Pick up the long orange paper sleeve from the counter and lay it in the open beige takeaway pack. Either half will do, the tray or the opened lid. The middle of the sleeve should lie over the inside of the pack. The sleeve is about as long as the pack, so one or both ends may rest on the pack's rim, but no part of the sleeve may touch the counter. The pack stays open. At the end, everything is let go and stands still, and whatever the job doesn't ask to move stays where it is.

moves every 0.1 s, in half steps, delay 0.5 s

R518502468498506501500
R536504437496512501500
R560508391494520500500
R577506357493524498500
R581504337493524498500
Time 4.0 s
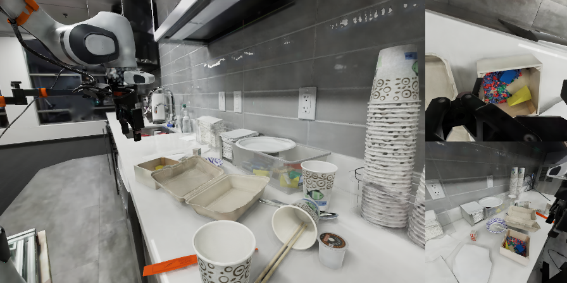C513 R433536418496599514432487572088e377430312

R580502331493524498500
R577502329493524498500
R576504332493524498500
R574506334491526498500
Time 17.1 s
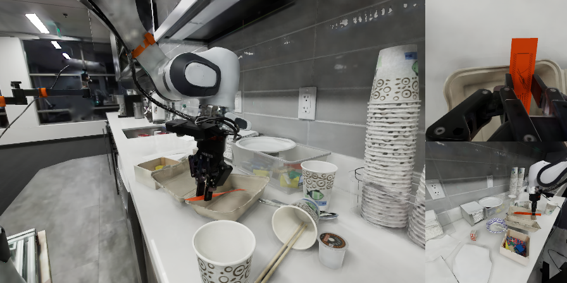C513 R492564371482597485430498571027e415432338

R502506501500502500508
hold
hold
hold
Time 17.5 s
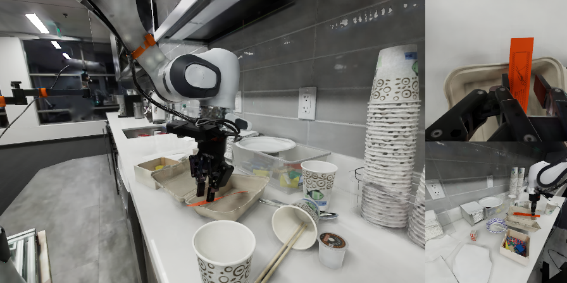C513 R493565372484598485430499571039e415432338

hold
hold
hold
hold
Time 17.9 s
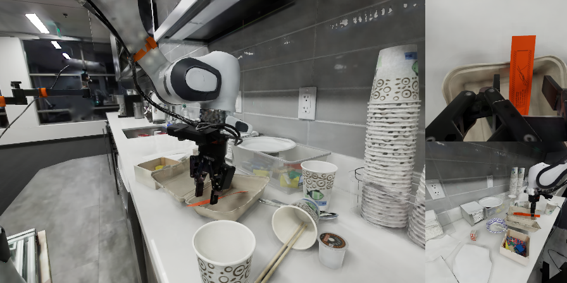C513 R493567372484598486430499572053e416433338

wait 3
R505474503500500500508
R508452506500500500508
R512410511498500501535
R512378513498500501528
R511372516498498501526
R506382515498498501516
R498424509499498502506
R493462504
R490488501
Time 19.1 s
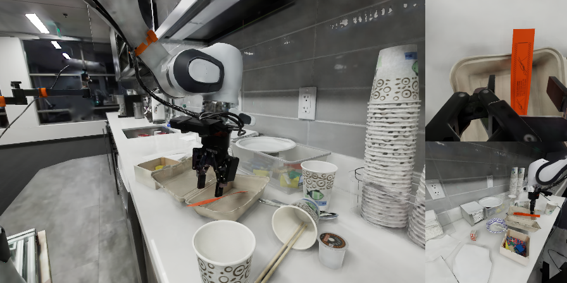C513 R496560373484598486431499572067e414432337

R489500499495498504500
R490500501
R492500502
hold
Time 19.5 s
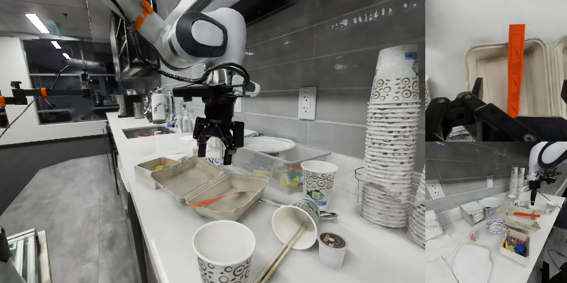C513 R499544375485598487431499572089e410431334

hold
R505500496
R505500496
R505500496
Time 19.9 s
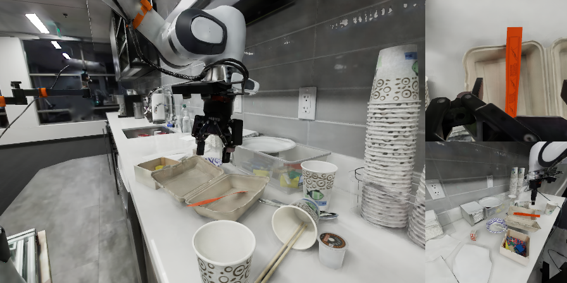C513 R497543375484598486430499572089e409430334

R503500497
hold
hold
hold
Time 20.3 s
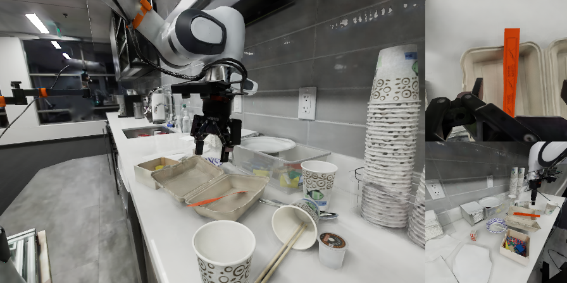C513 R497543376484598486430499572089e409430334

hold
hold
hold
hold
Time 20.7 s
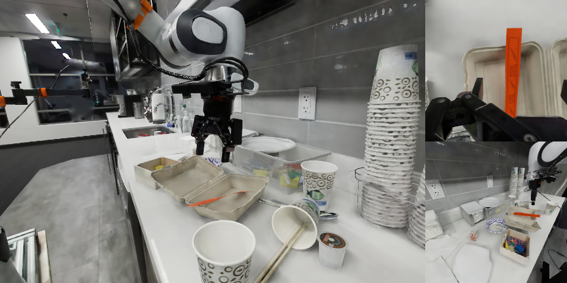C513 R497543375484598485430500572089e410431335

hold
hold
hold
hold
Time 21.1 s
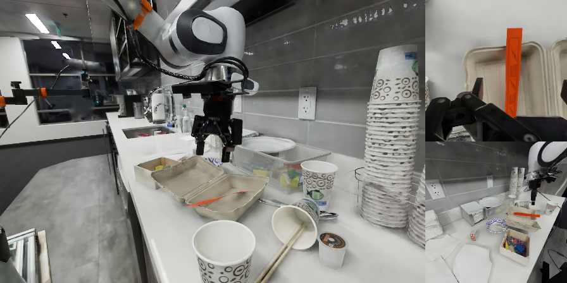C513 R497543375484598485430500572089e410431335

hold
hold
hold
hold
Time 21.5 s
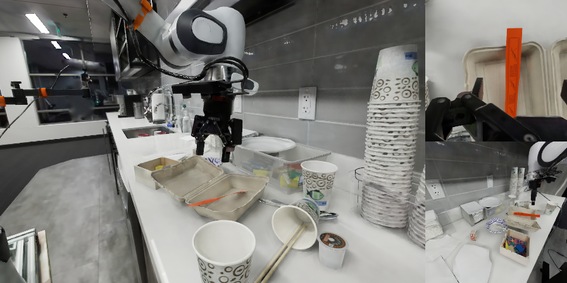C513 R497543375484598485430500572089e410431335

done
